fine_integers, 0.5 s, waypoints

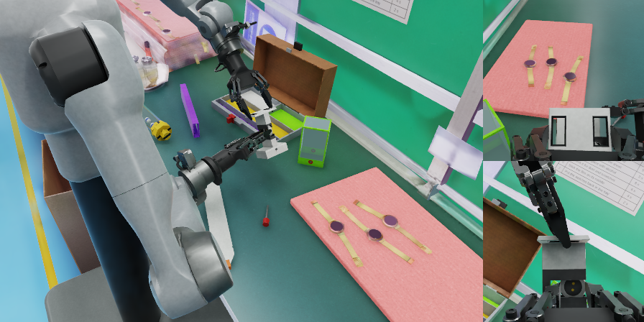R 415 -74 160, 97 18 15, 7 -84 54, 29. L 422 -39 199, 7 -81 -59, -100 -9 1, 70. Camera -64 -776 793, 38 65 -66, 87 -50 0
41531,-7411,15968,17489,6916,21346,2911,42188,-3895,19883,17390,-15857,8795,6990

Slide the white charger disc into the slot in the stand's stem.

41390,-7157,15702,17518,6940,21336,4411,42185,-3886,19875,17388,-15856,8792,5461
